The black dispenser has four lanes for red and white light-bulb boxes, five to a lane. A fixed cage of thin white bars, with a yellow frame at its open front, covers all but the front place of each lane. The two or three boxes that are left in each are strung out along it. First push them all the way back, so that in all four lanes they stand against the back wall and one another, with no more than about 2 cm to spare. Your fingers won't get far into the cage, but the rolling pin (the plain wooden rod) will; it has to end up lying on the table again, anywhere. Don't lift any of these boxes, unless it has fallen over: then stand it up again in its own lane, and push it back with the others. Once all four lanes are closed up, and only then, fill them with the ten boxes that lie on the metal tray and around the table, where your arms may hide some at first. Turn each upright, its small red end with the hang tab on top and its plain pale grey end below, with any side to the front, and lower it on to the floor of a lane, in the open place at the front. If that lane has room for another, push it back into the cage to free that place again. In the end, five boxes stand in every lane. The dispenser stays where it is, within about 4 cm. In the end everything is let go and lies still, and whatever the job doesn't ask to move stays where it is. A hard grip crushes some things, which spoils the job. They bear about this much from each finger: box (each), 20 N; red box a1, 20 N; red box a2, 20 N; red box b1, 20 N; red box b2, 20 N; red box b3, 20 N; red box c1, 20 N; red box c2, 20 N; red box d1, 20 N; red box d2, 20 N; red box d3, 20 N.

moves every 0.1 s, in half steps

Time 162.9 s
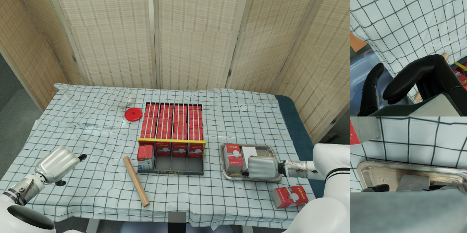C549 R590690349518595525402518502067e603596308 L419661332507598520550479584087e394573289

R498518514
R498510518
R498506518
R499504510
R499502510
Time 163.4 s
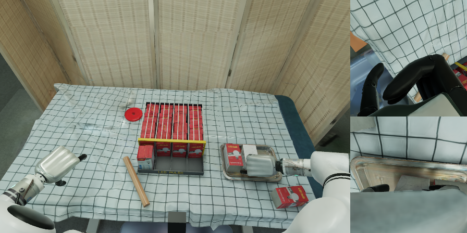C549 R590692352517595526402518501067e603601306 L419661332507598520550479584087e394573289

R498502512
R498502512
R497502506502500502496
R494502501
R492500499500500500494
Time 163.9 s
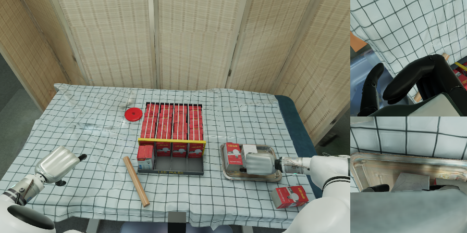C549 R589692354517595526402517502067e603603305 L419661332507598520550479584087e394573289

R490500499500500500495
R496500501500500500488
R498500500500500500488
R500500500500500500488
R500500500500500502488
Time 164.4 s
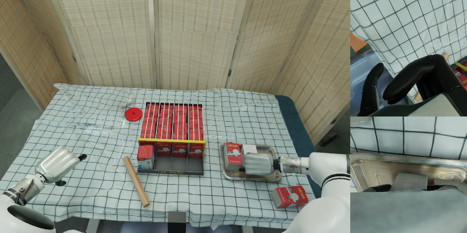C549 R589692354517595526402518502058e602602306 L419661332507598520550479584087e394573289

R500500500500500502494
R496500497500498500494
R496500497500500500494
R500500498498500500504
hold
